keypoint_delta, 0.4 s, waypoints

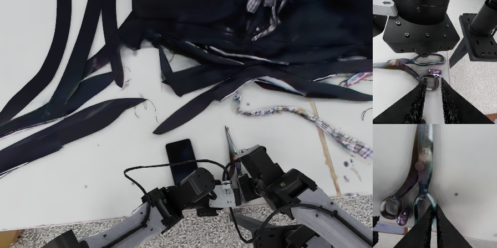R 192 733 43, -6 99 13, 95 2 30, 9. L 114 707 8, 75 66 6, 9 -1 -100, 29. Camera 750, 0 96 29, 100 -1 0

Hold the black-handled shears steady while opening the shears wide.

R502500500510499511493498505 L501499501501498503502498494
